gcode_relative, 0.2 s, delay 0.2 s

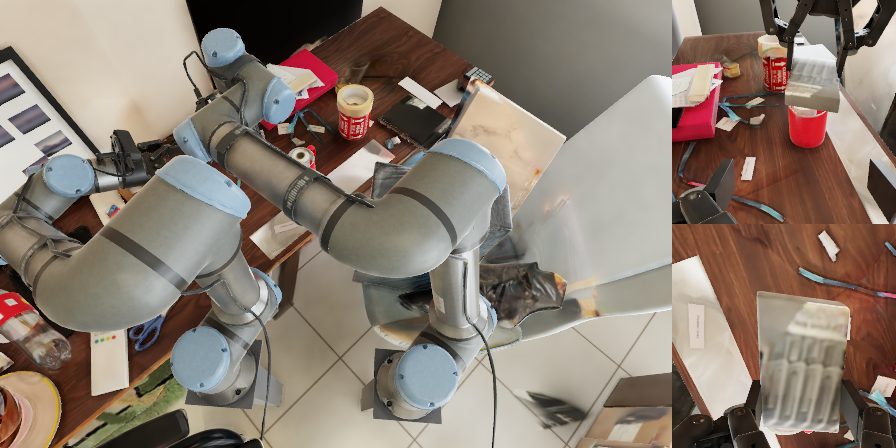R 532 201 242, 10 0 -99, 86 50 9, 56. L 454 345 245, 55 -73 -41, -80 -60 -1, 87. Camera -95 -39 1032, 46 2 -89, 7 -100 2

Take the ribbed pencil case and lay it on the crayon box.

T1 G91 G1 X0.0 Y0.0 Z0.0 A0.0 B0.0 C0.0 S16.0
T2 G91 G1 X5.0 Y-13.2 Z2.1 A-0.6 B-0.4 C-1.3 S87.6
